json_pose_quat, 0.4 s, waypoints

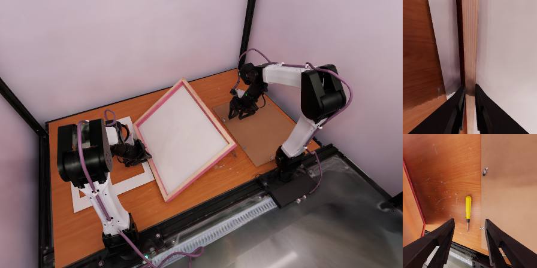R 286 -249 114, 15 35 -92, -9 -93 -37, 49. L 317 154 24, 7 -56 -83, 1 -83 56, 15. Camera -250 178 782, 59 -29 -76, -44 -90 0
{"right": {"position": [0.286, -0.249, 0.114], "rotation": [0.183, -0.979, 0.057, -0.068], "gripper": 0.049}, "left": {"position": [0.317, 0.154, 0.024], "rotation": [0.293, 0.955, 0.018, 0.032], "gripper": 0.015}}

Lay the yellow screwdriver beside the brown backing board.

{"right": {"position": [0.271, -0.200, 0.063], "rotation": [0.012, -0.999, 0.045, 0.000], "gripper": 0.048}, "left": {"position": [0.314, 0.151, 0.024], "rotation": [0.309, 0.951, 0.016, 0.025], "gripper": 0.000}}
